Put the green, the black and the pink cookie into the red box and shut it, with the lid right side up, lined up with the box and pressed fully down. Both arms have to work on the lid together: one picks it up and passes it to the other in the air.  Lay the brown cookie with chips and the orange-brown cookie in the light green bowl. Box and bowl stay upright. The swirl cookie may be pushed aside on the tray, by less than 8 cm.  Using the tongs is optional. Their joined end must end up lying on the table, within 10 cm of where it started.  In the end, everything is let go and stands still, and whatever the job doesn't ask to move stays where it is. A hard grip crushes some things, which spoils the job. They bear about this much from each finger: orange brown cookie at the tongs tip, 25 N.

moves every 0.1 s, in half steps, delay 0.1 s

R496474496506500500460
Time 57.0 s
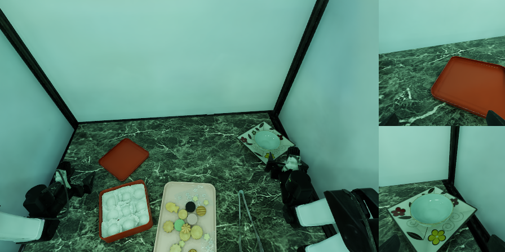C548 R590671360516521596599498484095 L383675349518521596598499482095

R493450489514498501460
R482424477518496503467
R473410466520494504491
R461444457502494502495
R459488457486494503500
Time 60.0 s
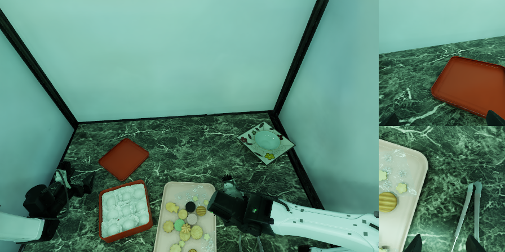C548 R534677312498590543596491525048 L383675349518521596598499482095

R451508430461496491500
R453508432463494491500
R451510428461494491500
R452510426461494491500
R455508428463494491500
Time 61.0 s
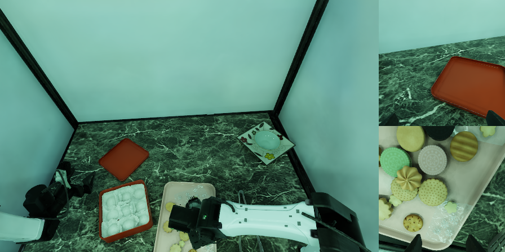C548 R509683290499600504592499538048 L383675349518521596598499482095

R477518456485500493500
R481514464488502495500
R484510473490502495500
R486506479492502497500
R485504481494502498500
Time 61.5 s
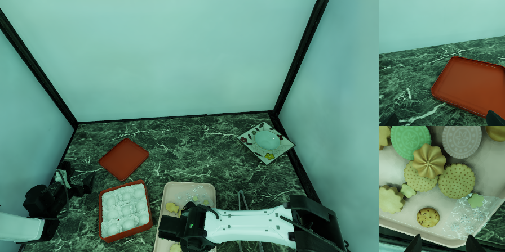C548 R505688284502600497592500540048 L383675349518521596598499482095

R485504483494502498500
R485504483
R485506483494502500500
R487504485
R491500487
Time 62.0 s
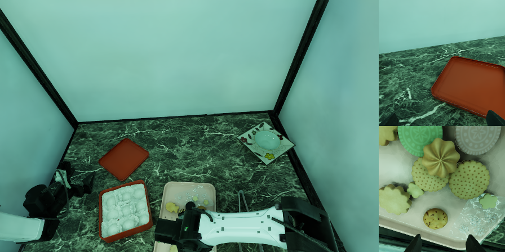C548 R502690282502600495592500540048 L383675349518521596598499482095

R493498489
R495496492
R496496494
R496496494
R496496494
R498496494
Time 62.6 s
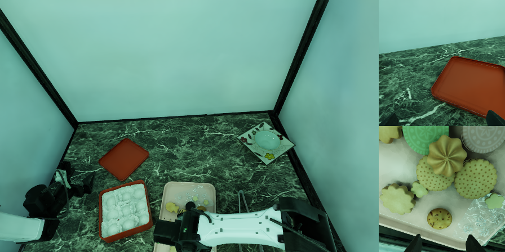C548 R501690281501600494592501540048 L383675349518521596598499482095

R504498496
R508498499
R510500499
R508500501
R504500500
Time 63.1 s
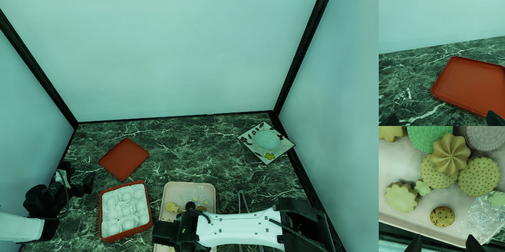C548 R501690280501600493592501539048 L383675349518521596598499482095

hold
hold
hold
hold
R498504498500498500494
R496508494500498500494
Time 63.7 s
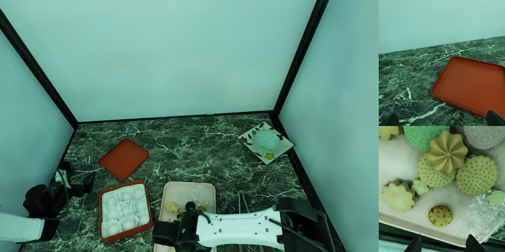C548 R501690280502600493592500539047 L383675349518521596598499482095

R495518490
R493524485
R493530489
R492532493
R496532498
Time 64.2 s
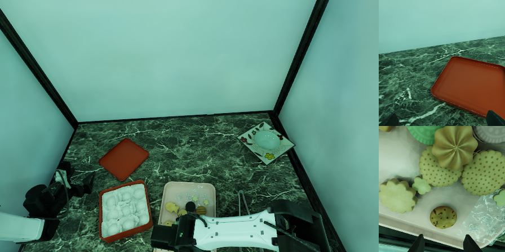C548 R501692279503600493592500540042 L383675349518521596598499482095

R502534498
R504532498
R506530498
R506528498
R506526500
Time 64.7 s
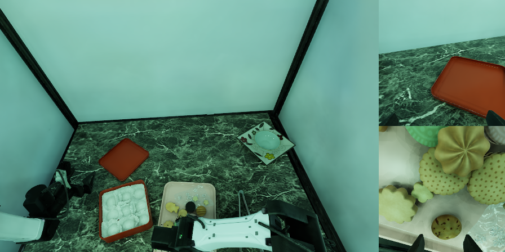C548 R500696279503600493592500540042 L383675349518521596598499482095

R506526500
R506526500
R506524500
R506524500
R506522500
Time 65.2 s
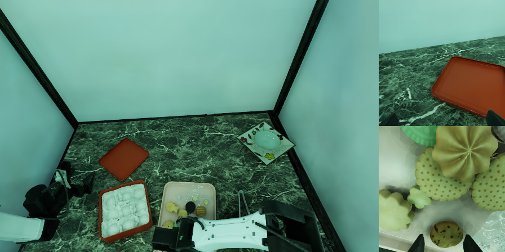C548 R500698279503600493592500540042 L383675349518521596598499482095

R508520501
R508516501
R508514501
R508514501
R508514501
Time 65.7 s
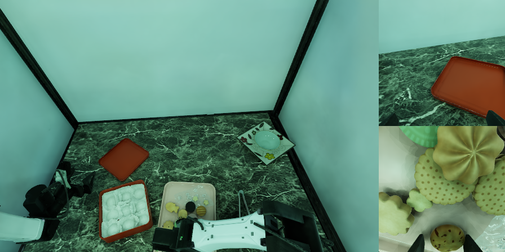C548 R500699279502600493592501540042 L383675349518521596598499482095

R506512500
R502506500
R504506500
R504506500
R506506498
R506506498
R506506498
R506506500
R506506500
R506506500
R506506498
R506506498500500498495
R506506498500500498495
R506506500500500498493
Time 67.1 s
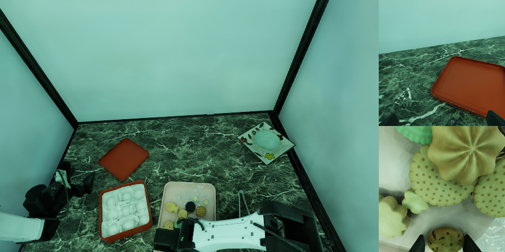C548 R501700278502600493592501540039 L383675349518521596598499482095

R506506500500500498493
R506506500500500498493
R506506498500500498493
R506506498500500498495
R506506498500500498495
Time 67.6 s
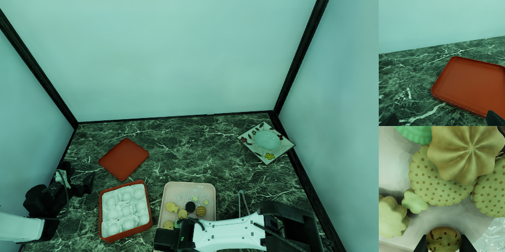C548 R501700278502600493592501540033 L383675349518521596598499482095

R506506500500500498506
R506506500
R506506500
R506506498
R506506498
R506506500
R506506500
R506506500
R506506498
R506506498
R506506500
R506506500
R506506500
R502490500500500500500 L506474498506500500460
R498474500500500504500 L514450497512498501460
R496436500501500508500 L533428492512496501474
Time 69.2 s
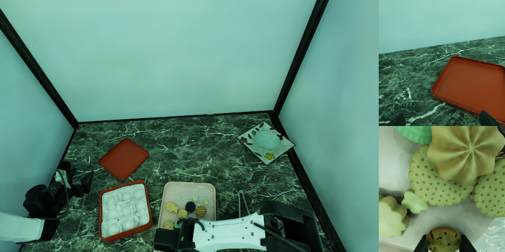C548 R501700278502600493592501540033 L383674349517520596598499482068

R490396501501500516500 L551420486510496499500
R501372510503502516500 L565474483488494495500
R506358521503502516500 L563532487466490493500
R508382521503500512500 L543568493458488495500
R527412540504502506500 L537576495454486498500
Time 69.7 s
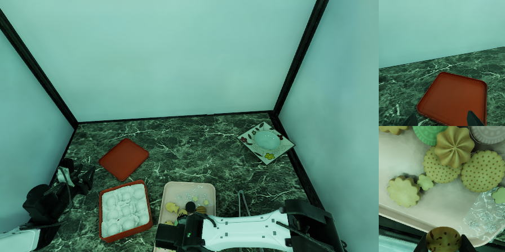C548 R501687279496600494592506539033 L395663346520517597598499480055

R546436556504502500500 L537564495458484501500
R549444562 L542552495462486501500
R557450567506498498500 L553534492466486501500
R561458567506496496500 L557522488468484502500
R565466571506496494500 L567510483468484502500
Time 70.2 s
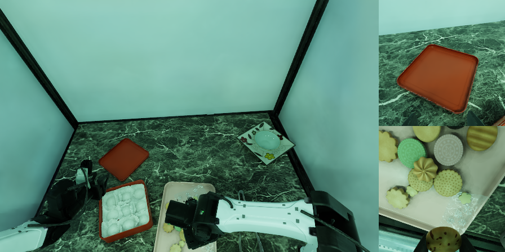C548 R507680289495600495594507535033 L405674344516540590599496484055

R550470554506496496500 L543506489476484502500
R550470556506494496500 L539510485476482502500
R552470558506494496500 L544518481472480504500
R561468573506496496500 L568516477468482504500
R550470558506496496500 L551506486476486502500
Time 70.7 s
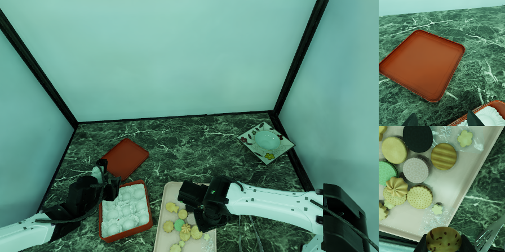C548 R516679300498600495595504532033 L418675341512553584599494489055

R550470556506494496500 L543508483476482504500
R550470556506492496500 L544516477473482506500
R559470569506494496500 L568516475469484506500
R550470556506494498500 L550510480478486504500
R548468556508492501500 L542510479476484504500
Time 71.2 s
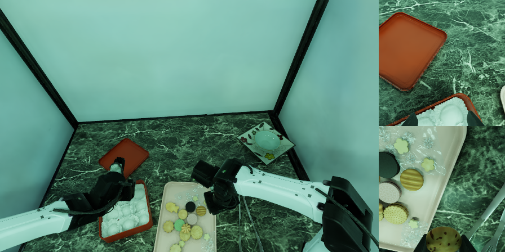C548 R525678313500600495596501529033 L433676338509566575600493494055

R546466558510492501500 L542512475473482506500
R555464570510494503500 L566510473471484506500
R546466560510496503500 L552508476477488506500
R543466561510494503500 L544512471475488506500
R539464565512492503500 L542514469473486508500
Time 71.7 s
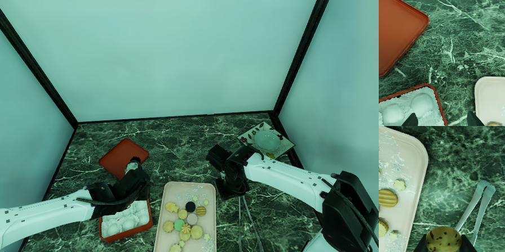C548 R534678323501600496596501527033 L445678336505576565600492501055

R546464580512494503500 L565512469469488506500
R535464569512494505500 L552512470475492506500
R533466571512494503500 L547516465473492506500
R533474571512492503500 L545516463471490508500
R542476585512494503500 L565512465467490506500
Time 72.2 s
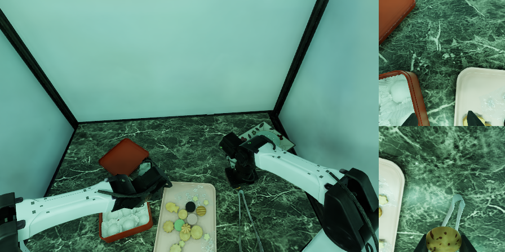C548 R543676334500600498597501526033 L456679333501584554599493508055

R535476573510496503500 L549512466473492506500
R532474575510494503500 L539516459473492508500
R530474577512492503500 L535516459473492510500
R539474589512494503500 L553514462471492508500
R535476573510496503500 L541514465477496506500
